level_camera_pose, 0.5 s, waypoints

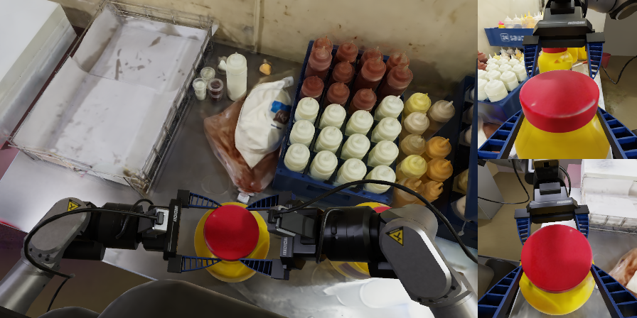R 20 683 144, -83 54 12, 14 -1 99, 95. L -44 711 152, 99 13 -5, -6 0 -100, 99. Camera 925, 0 91 41, 100 0 0
R505671286417554512514499599095 L489678288599513495494500400099

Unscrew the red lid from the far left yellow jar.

R505671289417554486483500599057 L489678291594514468467500405059
